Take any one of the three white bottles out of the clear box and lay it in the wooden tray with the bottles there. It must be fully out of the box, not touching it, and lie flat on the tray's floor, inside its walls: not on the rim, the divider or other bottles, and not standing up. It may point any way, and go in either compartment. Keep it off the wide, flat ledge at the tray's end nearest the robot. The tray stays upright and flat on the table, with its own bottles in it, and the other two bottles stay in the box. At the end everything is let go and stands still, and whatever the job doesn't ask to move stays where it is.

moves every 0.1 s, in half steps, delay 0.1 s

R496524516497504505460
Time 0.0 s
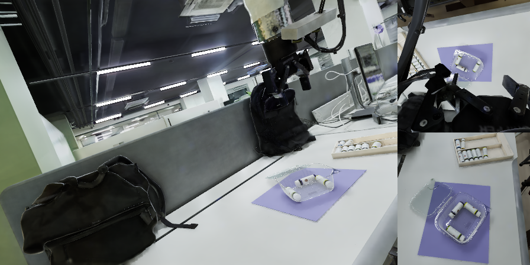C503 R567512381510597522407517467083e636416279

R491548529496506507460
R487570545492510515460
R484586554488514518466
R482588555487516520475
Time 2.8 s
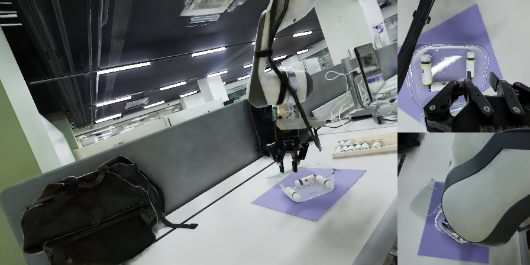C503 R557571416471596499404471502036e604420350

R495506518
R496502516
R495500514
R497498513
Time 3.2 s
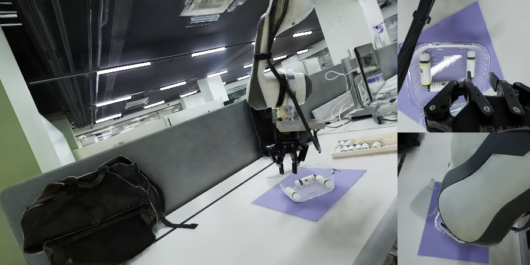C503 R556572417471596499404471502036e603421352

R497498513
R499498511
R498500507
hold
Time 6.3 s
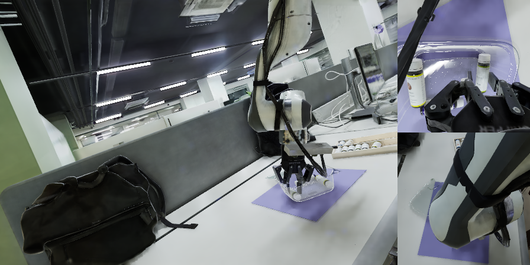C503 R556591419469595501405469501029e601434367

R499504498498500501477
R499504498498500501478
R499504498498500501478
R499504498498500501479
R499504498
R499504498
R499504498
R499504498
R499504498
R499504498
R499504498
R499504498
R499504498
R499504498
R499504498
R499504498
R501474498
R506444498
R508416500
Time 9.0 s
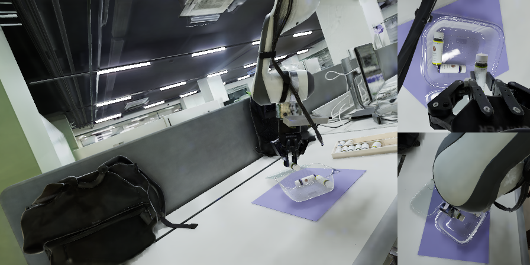C503 R567569427472596502404472491022e607421354

R602472493495478491490
R603478497497474490490
R603480497497474490490
R599480500497472490490
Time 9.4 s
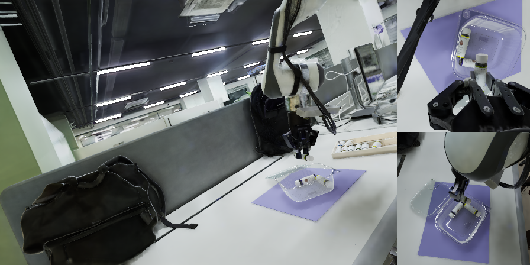C503 R580568430476597500405477482022e611420353

R598478502497472490490
R595476505497472490490
R596476509497470490490
R594478511499470490490
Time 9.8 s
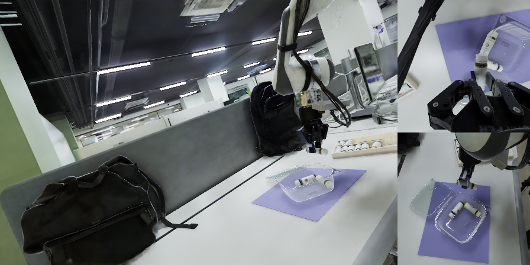C503 R595568433481598499407482468022e615420354

R594480511499470490490
R594484511497470490490
R597486513497472490490
R597490515497472488490
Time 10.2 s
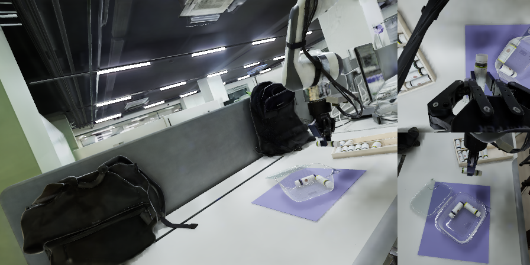C503 R609567437486599500412488455022e618420355

R598492517497472488490
R598492517497472488490
R596492517497474490490
R596490517495476491490
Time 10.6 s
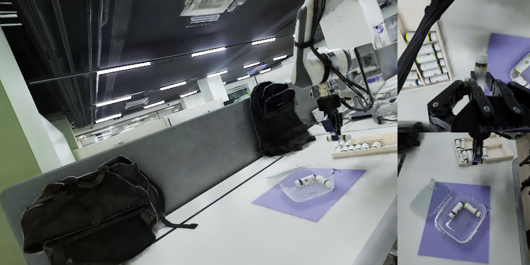C503 R625567442492600501419494442022e622421357

R598490517495476491490
R598490517495476491490
R598490519495478491490
R598490519495480491490
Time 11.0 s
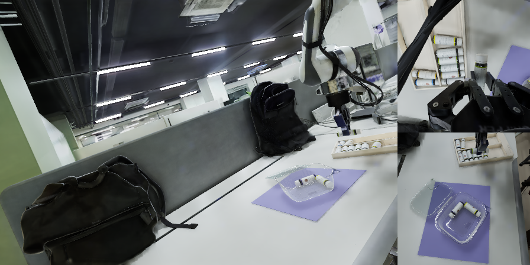C503 R639567446496600502426498433022e625423360

R598490519495482491490
R598490519496486493490
R598490519495490495490
R592490516493494496490
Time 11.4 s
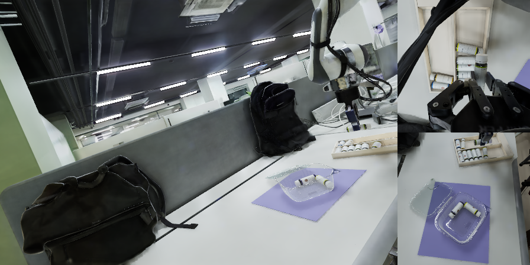C503 R653568450499600503431501427022e629426363

R571490509493496498490
R560490508493498498490
R549490505493498498490
R545488504493500498490
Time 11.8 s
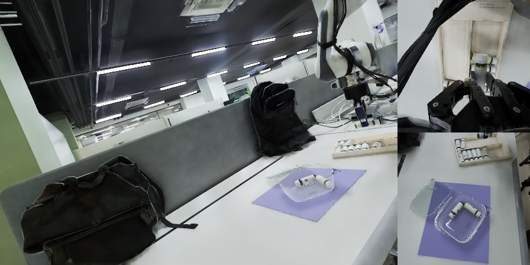C503 R662568453499600503432502427022e633428366

R542486501491500498490
R537486498491500498490
R532486497493500498490
R530486496493498498490
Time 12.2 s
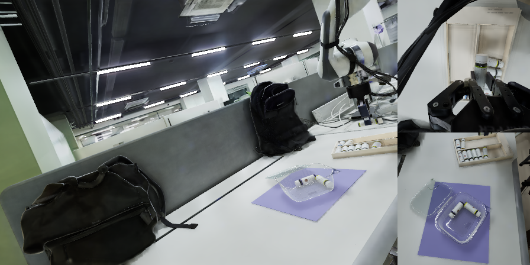C503 R667568455499600503432502427022e635430368

R528486494494498500490
R527484493494500500490
R527484493494500500490
R520484490494500500490
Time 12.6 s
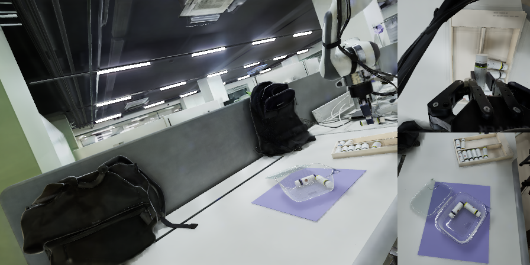C503 R671569456500600503432502426022e636431368

R512484490494500500490
R507484488492500500490
R505484488492500500490
R505484488494500500490
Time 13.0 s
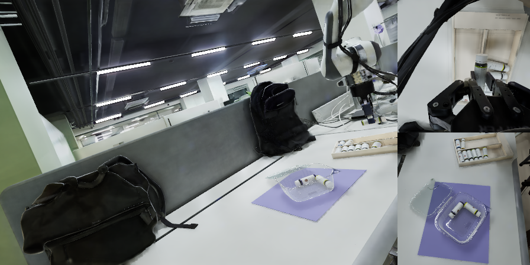C503 R672569456500600503432502426022e637431369

R505484488494500500490
R507484488
R506486490
R502488493
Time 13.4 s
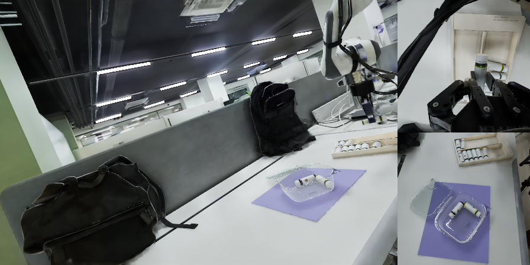C503 R673568456499600500433500426022e637431369

R498490494
R495494495
R495496495
R495498495
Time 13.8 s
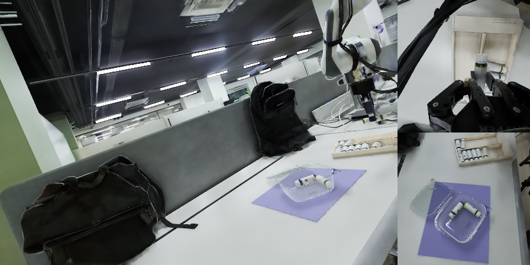C503 R673567455499600500433499426022e637431368

R496500495
R498502494
R498502494
hold
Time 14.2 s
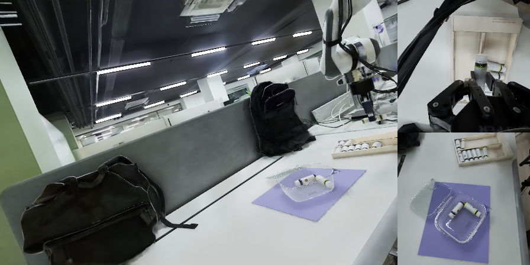C503 R673567455499600499433499426022e636430368

hold
hold
hold
hold
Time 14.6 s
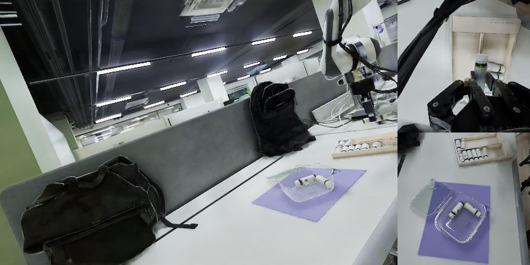C503 R672566455499600499432499426022e636431368

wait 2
R506524515
R511546526501502498490
R516568535
R520588544502504499490
R517598545
R514596542
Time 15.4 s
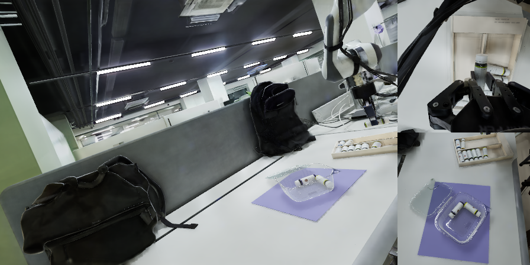C503 R674574456501600499432500427022e637435372

R509586539
R506574536503504503490
R505560534504504505490
R503550532504504505490
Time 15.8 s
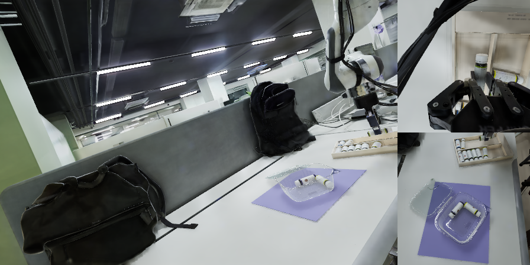C503 R675584457502600498432500427022e638441377

R502544531505504505490
R500540529505504505490
R499540525505504505490
R498534523504504505490
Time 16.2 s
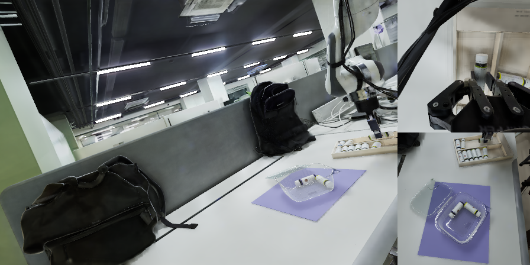C503 R676587458503600498432500427022e639444379

R498534523504504507490
R498534523506504507490
R498530523506504507490
R498528523505502505490
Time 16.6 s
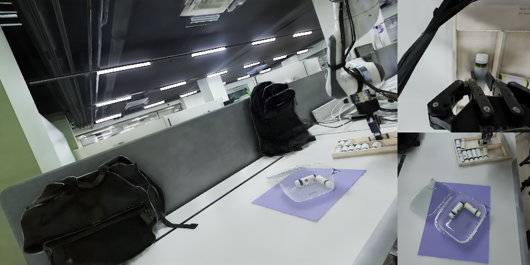C503 R676589458502600498431500427022e639445380

R498524523504502505490
R498520523504502505490
R498520521504502505490
R497520519504502505490
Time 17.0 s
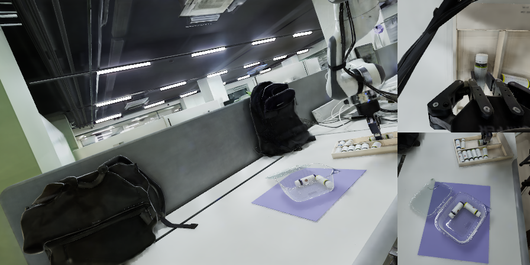C503 R675590459502600498431500428022e640446381

R498518517504502505490
R501514512
R502508508
R501504504
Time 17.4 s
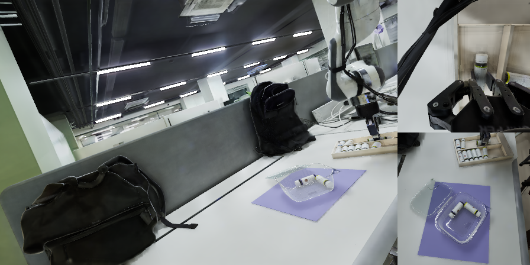C503 R675592461500600500429500429022e641448381

hold
hold
hold
R500504500500498500520
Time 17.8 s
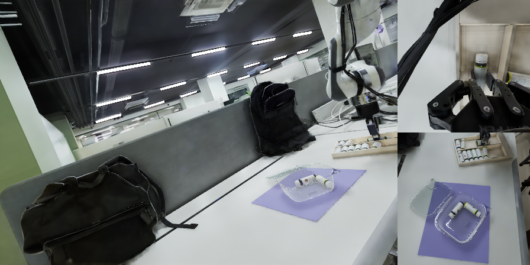C503 R675592461500600500430500429022e641448381

R500504500500498500520
R500504500500498500520
R499502498500500500512
R501496498
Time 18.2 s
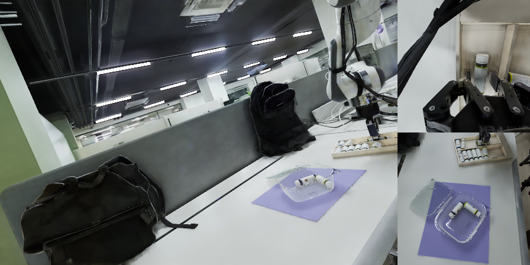C503 R675593461500600500431500428042e641449382

R500492500
R500490500
R499492498
R499492496
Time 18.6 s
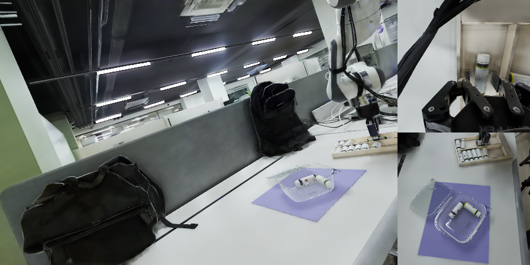C503 R676593461500600500431500428042e641449382

R498494494
R498494494
R498494494
R498470494
R498448494
R497422490
R496404485
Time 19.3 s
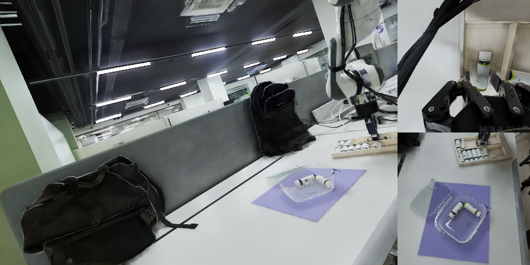C503 R676588463500600502431501428042e641446380

R497396480494500500540
R499394475494500500540
R501398473493500498538
R500400471493500496529
